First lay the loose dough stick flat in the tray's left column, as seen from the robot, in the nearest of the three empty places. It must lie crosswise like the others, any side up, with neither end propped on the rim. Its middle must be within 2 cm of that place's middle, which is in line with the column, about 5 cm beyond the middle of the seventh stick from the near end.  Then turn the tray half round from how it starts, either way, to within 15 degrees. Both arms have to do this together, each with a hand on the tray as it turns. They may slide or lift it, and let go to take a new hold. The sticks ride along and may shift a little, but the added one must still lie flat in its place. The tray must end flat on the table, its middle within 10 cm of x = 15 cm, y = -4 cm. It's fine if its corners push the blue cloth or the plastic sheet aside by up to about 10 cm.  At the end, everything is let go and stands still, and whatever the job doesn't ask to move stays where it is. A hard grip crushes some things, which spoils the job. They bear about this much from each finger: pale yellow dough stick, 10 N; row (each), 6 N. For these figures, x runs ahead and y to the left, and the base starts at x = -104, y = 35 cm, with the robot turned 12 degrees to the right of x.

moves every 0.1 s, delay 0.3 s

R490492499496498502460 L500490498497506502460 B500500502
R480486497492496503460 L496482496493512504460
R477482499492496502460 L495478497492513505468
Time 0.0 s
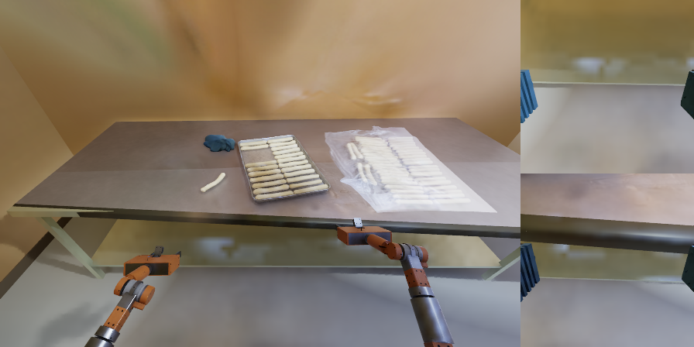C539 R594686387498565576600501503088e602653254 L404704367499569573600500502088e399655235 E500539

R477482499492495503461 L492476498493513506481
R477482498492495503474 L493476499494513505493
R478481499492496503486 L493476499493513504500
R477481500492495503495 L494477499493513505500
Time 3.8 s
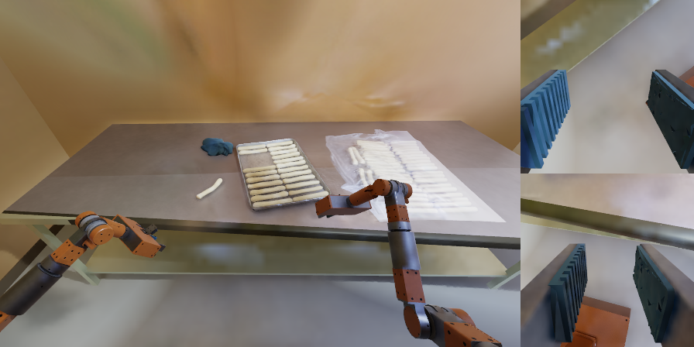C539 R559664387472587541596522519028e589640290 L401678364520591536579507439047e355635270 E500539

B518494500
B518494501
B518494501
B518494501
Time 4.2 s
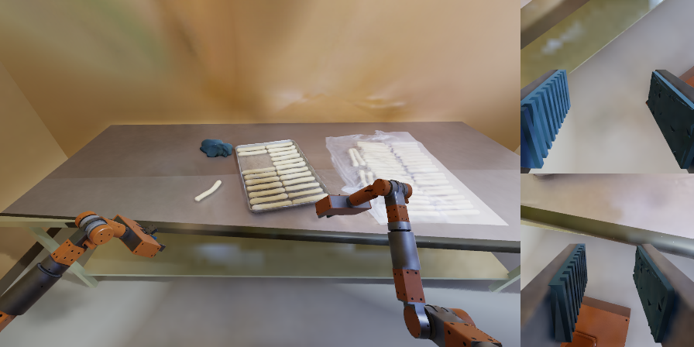C539 R560661388472587541596522519028e589637291 L402675365520591536579507439047e355632271 E500539

B518494501
B518494501
B518494500
B519494500
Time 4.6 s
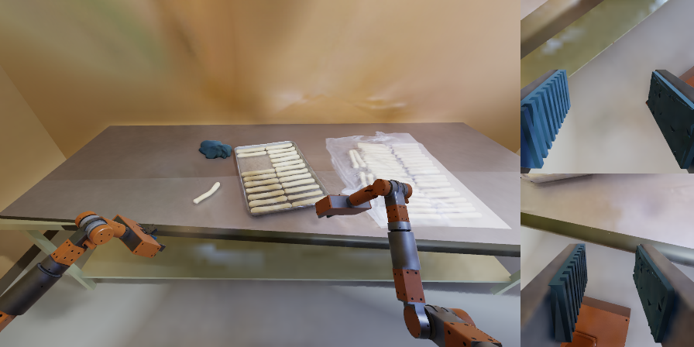C538 R560662389472587541596522519028e590638292 L403675365520591536579507440047e357632271 E500539

B519495501
B519495501
B518494501
B518494501
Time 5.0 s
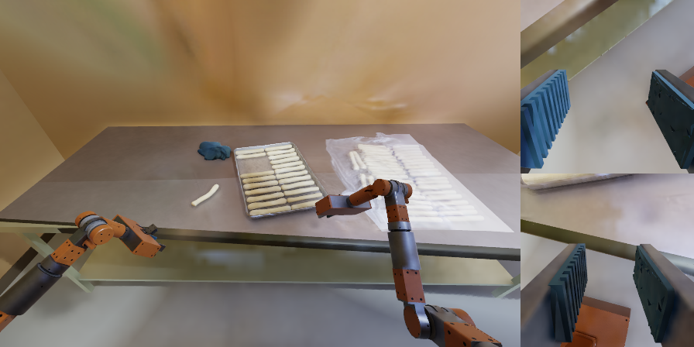C539 R557658392472587541596522518028e586634295 L399672370520591536579507439047e353629276 E500539

B518494501
B518494500
B518494500
B518494501
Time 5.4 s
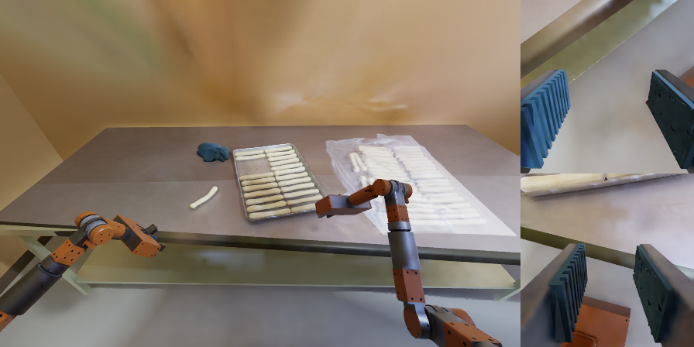C539 R561660386472587541596522519028e590636289 L403674363520591536579507439047e356631269 E500539

B518494501
B518495501
B518495501
B518494501
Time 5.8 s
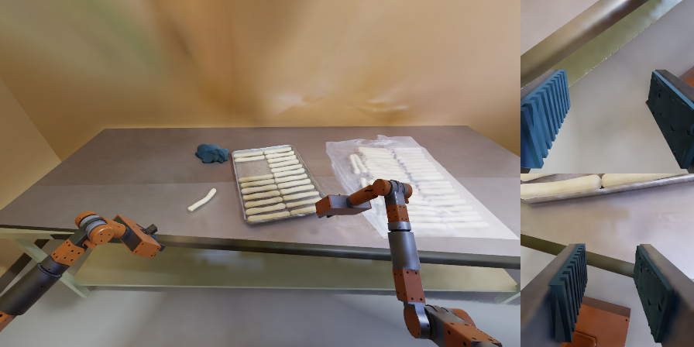C539 R561665387472587541596522519028e590641290 L403679365520591536579507439047e357635271 E500539

B518494500
B518494501
B518494501
B518494500
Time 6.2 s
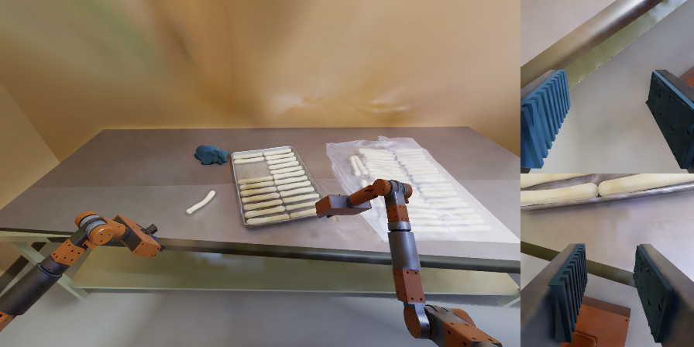C538 R556660391472587541596522519028e585636294 L398674367520591536579507440047e352631273 E500539

B518494501
B519494501
B519494501
B519494501
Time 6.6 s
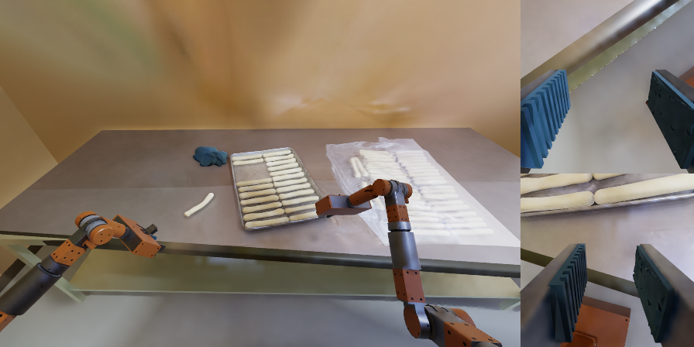C539 R559664387472587541596522518028e589640290 L401678365520591536579507439047e355635271 E500539

B518494500
B518495500
B518495501
B518495501
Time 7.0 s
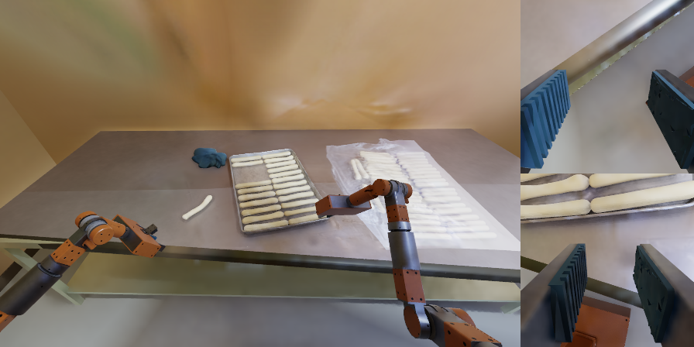C539 R561666387472587541596522519028e591641290 L403679364520591536579507440047e357636270 E500539

B518494501
B518494501
B518494501
B518494501
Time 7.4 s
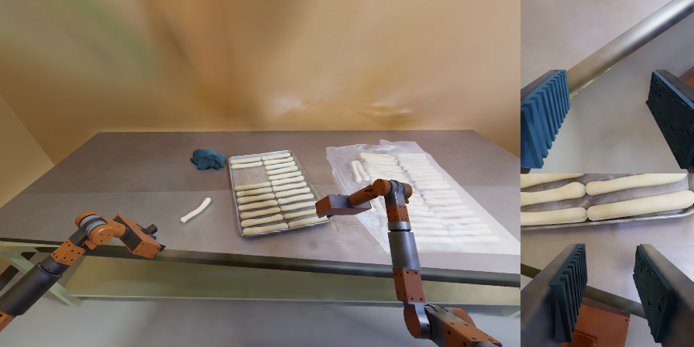C538 R562662389472587541596522519028e591638292 L404676365520591536579507440047e358633271 E500539

B518494500
B518494500
B518494501
B518494501
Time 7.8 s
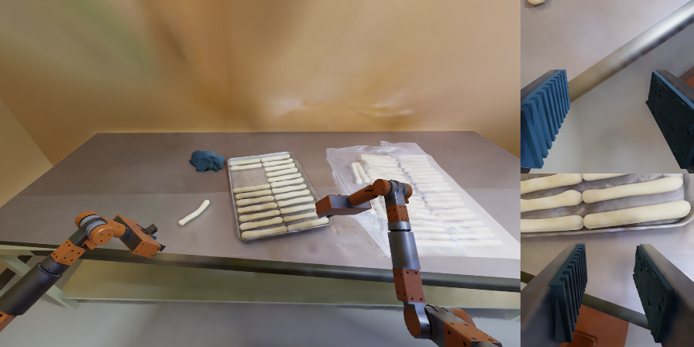C538 R561663388473587541596522517028e589639291 L403676368520591536578507438047e355633274 E500539

B518494501
B518494501
B518494500
B518495500
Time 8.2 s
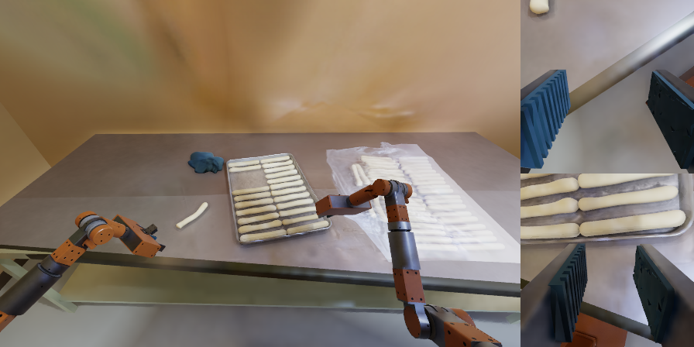C539 R564662386472587541596522519028e593638289 L406676363520591536579507439047e359633269 E500539

B519495501
B519495501
B519494501
B518494501
